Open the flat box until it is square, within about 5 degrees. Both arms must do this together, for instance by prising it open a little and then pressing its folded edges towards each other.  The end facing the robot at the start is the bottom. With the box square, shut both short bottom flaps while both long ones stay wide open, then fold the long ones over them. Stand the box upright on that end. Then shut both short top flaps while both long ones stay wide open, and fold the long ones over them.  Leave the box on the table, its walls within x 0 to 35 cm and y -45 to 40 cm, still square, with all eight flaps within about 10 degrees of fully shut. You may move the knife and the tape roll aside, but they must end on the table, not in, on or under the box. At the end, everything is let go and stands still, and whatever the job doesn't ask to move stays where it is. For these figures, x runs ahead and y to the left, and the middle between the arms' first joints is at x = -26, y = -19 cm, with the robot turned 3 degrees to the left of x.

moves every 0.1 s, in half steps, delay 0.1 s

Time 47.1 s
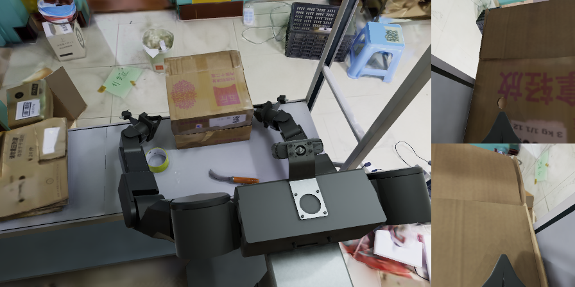C559 R533765453432530566534594492000e595743349 L445762438553531579530406517000e440728327

R505510509 L520518525
R507514505496498499500e516492515 L520520517
R507512505e518492515 L522514518498504498500
R511510508499498496500 L523510520
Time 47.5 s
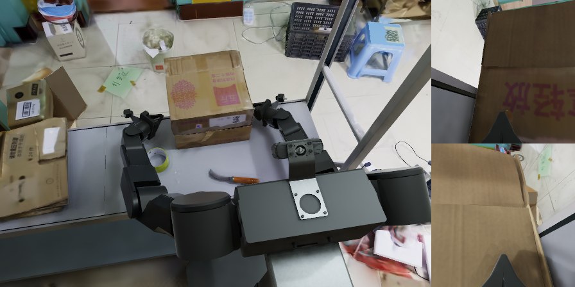C559 R531766455430529565531595491000e595741352 L445765441554531578530406517000e441726333

R515510508 L523508522
R515514506496498497500 L525510520
R515512504 L526510514
R518508503 L525504508
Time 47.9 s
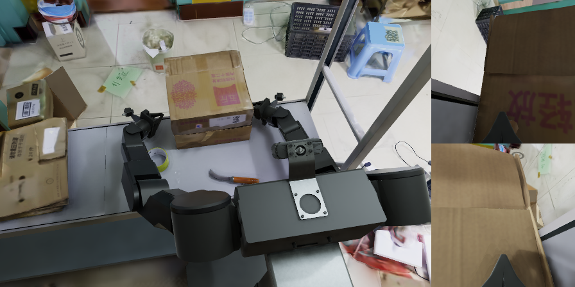C559 R531766456429530564530595490000e595740354 L445766444554531578530406517000e441724337

R518508501 L523500508
R516508501 L523498508
R516508501 L523498508
R514508500 L523498508
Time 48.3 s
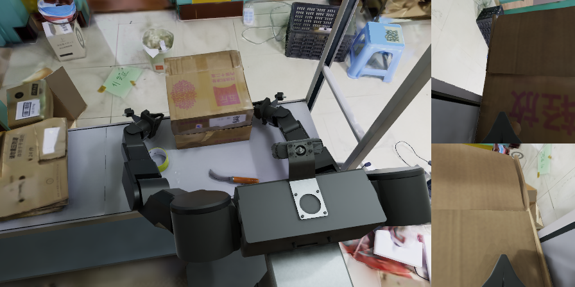C559 R531766456429530564531595490000e595740355 L445767444554531578530406517000e442723337

R506506499 L519496507
R500504498 L511496506
R500504498 L504496503
hold
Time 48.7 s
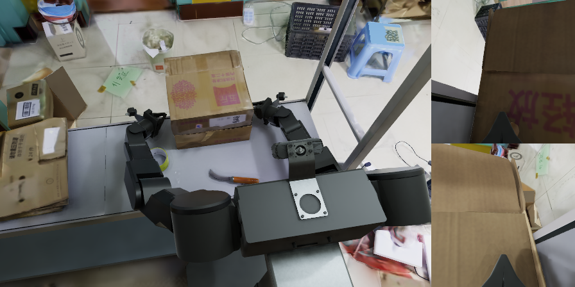C559 R533766456429531564532594490000e596740355 L448767444555531578529406517000e443724338

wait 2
R492502501 L510500502
R482502501 L518500501
R473500502 L526500502500498500500
R465492505 L529502498
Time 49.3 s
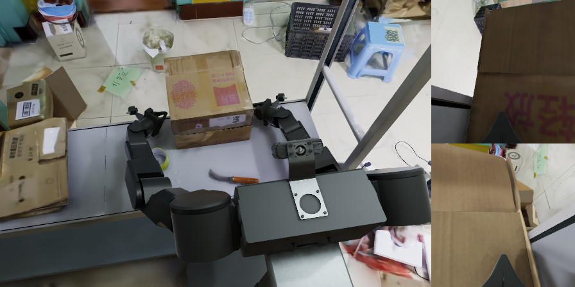C559 R532768456430532564532594489000e596740355 L449766446554531578529406517000e443724338

R457488503 L530508492
R449488500502496502500 L527510494498498500500
R460476498 L517494495
R474462500 L511480494
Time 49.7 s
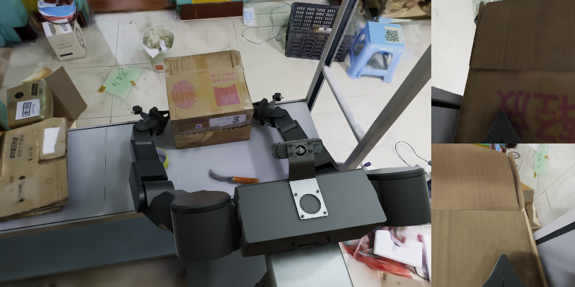C559 R529769457430533563533594488000e594739357 L453766446553531579529406518000e445727336

R478438499506498503500 L505460493
R477418494507496505500e504500499 L503446492
R477406490509496506500e507502497 L504434490506504501500
R476406486510494504500 L504432490506504499500
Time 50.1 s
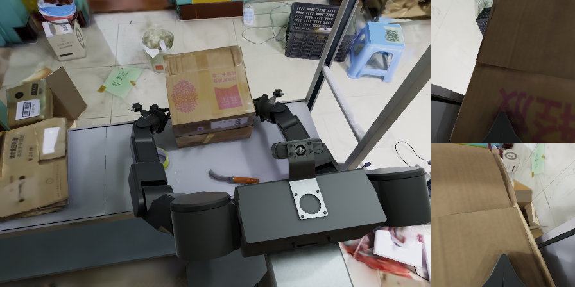C559 R529762457431535563533593485000e595739357 L454760446553533578529406520000e444728333

R477412476510496504500 L502432486506504501500
R479416464510496504500 L503434480506504501500
R481426453508496503500 L505436470504504501500
R483430451508498503500 L508440465504506501500
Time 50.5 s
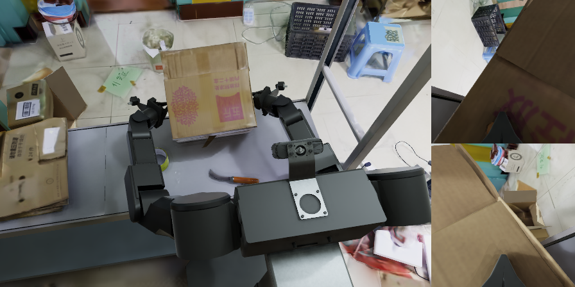C559 R529749454431534564533593486000e596740355 L454748444554533578529406519000e442728329

R484434447508498503500 L508442461506506501500e493510465
R484438445508496503500 L508448459504506501500e493510465
R485448441508496503500 L509458457504504501500
R487458441506498503500 L509468453504506503500
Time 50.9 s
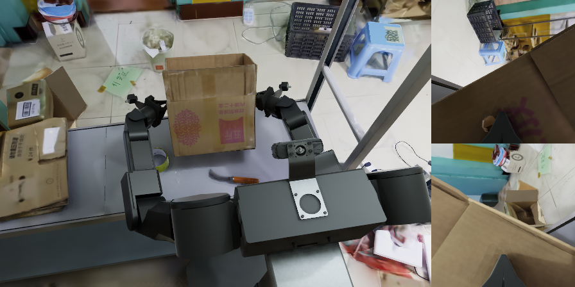C559 R530740447432534565533593486000e597742350 L455739437555532577529406518000e440730323

R487464439506498503500 L510474449502506500500
R485464441506496503500e507512467 L510476451502506500500
R484472457505496505500e507508479 L510482465504506501500
R482478473505496505500 L509490481
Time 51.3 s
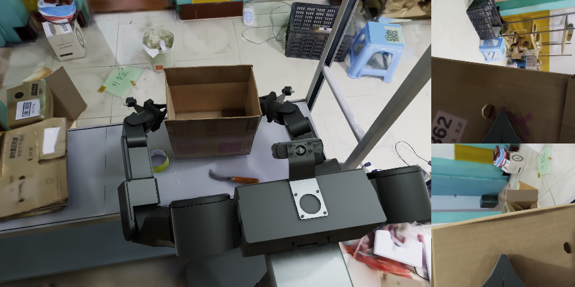C559 R531736438433533566533593486000e598744345 L456735430557532576530406517000e439731317

R484488483 L509496491
R483500491 L507510497
R485510496 L506520501
R483516493 L504526503
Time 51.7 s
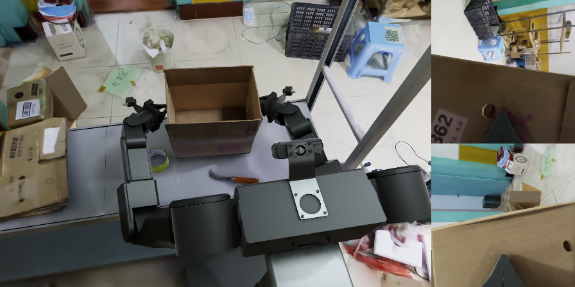C559 R531735438433531567532594489000e599745344 L456734429557530576531406514000e439731316

R483522493 L508530503494502497500
R485522494 L507528505
R485522494 L509530506
R487518492 L509526506
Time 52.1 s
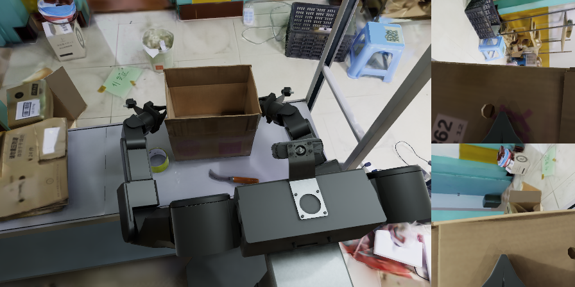C559 R531738439432531567532594490000e600745344 L455737430558531576531406515000e439731316

R485516490 L509524506
R485516490 L510522504
R487516490e503502494 L510522504
R488512488e503502496 L512516502
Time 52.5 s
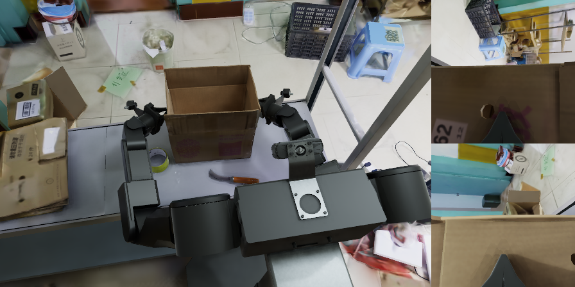C559 R531740440432530567532594489000e600745344 L455739430558530576530406514000e439731317

R486510486 L512516502
R486510488 L512514502
R486510488 L512514502
R486510488 L512514502
R486510488 L512514502
R488510488 L512514502
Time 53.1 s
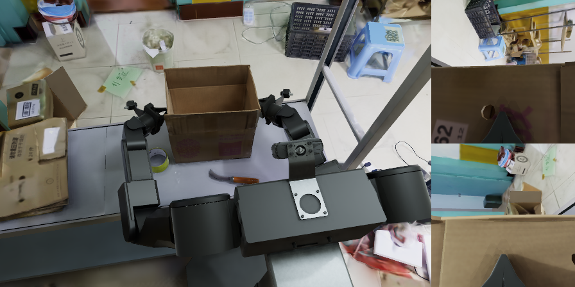C559 R530740440432530567531594490000e600745344 L455740430558530576530406514000e439731317

R490510488 L512512500
R490508488 L512510500
R490510488 L512508500
R489508490 L512508498
R489508490 L512508500
R489508490 L512508500
R489508490 L512508500
R489508490 L512508500
R489508490 L512508500
R489508490 L512508500
R513508492 L488508496
R537508494 L464508494
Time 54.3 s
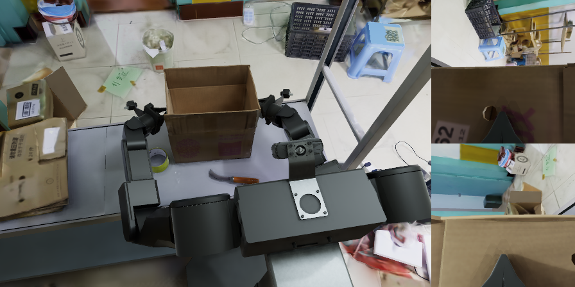C559 R530740439432530567531594490000e601745344 L455740430558530576530406514000e439731317

R548468493495498505500 L450474494500502502500
R556420503495506507500 L438432494503500505500
R540370506499508518500 L449386502517508509500
R522358503498508528500 L461366504526516514500
